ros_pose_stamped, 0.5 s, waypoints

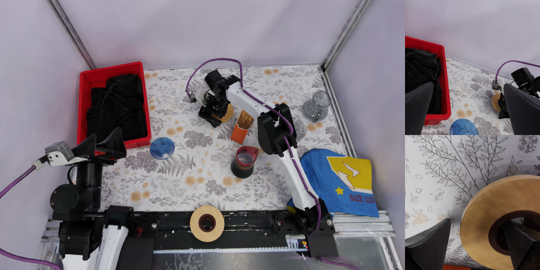R 444 -20 17, 11 32 -94, 94 -34 -1, 67. L 196 303 344, 98 5 20, -3 -91 41, 87. Camera -110 27 892, 48 1 -88, -1 -100 -2
right_pose: {position: {x: 0.4437, y: -0.0198, z: 0.0170}, orientation: {x: -0.807, y: -0.565, z: -0.137, w: 0.102}}
right_gripper: {position: 0.0667}
left_pose: {position: {x: 0.1962, y: 0.3035, z: 0.3440}, orientation: {x: 0.615, y: 0.151, z: 0.761, w: 0.143}}
left_gripper: {position: 0.0870}

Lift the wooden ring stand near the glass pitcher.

right_pose: {position: {x: 0.4440, y: -0.0195, z: 0.0233}, orientation: {x: -0.807, y: -0.565, z: -0.142, w: 0.100}}
right_gripper: {position: 0.0000}
left_pose: {position: {x: 0.2113, y: 0.2951, z: 0.3488}, orientation: {x: 0.608, y: 0.154, z: 0.751, w: 0.208}}
left_gripper: {position: 0.0699}
